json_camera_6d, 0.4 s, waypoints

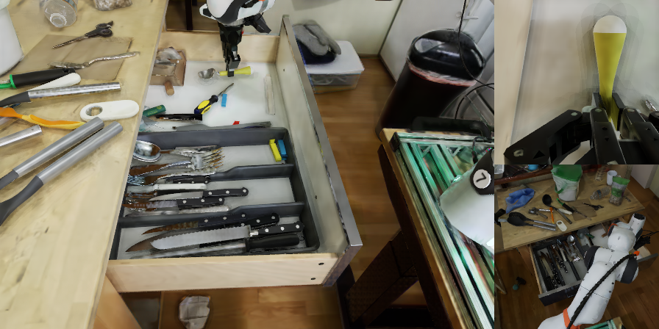R -55 -301 1038, -6 66 75, 30 73 -61, 13. Camera 630, 6 -66 -75
{"arm": {"position": [-0.055, -0.301, 1.038], "rotation": [0.952, -0.187, 0.244, 0.301, 0.730, -0.613], "gripper": 0.013}}

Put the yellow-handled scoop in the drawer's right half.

{"arm": {"position": [-0.055, -0.302, 1.039], "rotation": [0.952, -0.181, 0.245, 0.297, 0.730, -0.615], "gripper": 0.004}}
